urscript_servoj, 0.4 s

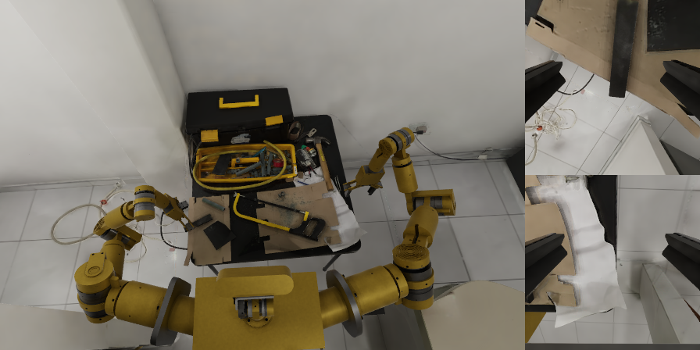R joints -48 41 86 -98 58 136 27, 420 -458 111, -4 2 -100, 3 -100 -2, 91. L joints 34 62 -45 -117 -67 116 -26, 366 296 79, 8 -17 -98, -85 -52 2, 91. Camera -102 -21 1358, 46 -1 -89, -6 -100 -1
servoj([-0.8362, 0.7184, 1.4967, -1.7183, 1.0145, 2.3666, 0.4729]) # right
rq_move(0) # right
servoj([0.5926, 1.0778, -0.7837, -2.0388, -1.1689, 2.0280, -0.4463]) # left
rq_move(0) # left

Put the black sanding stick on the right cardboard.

servoj([0.5908, 1.1018, -0.7461, -2.0433, -1.1512, 2.0021, -0.3823]) # left
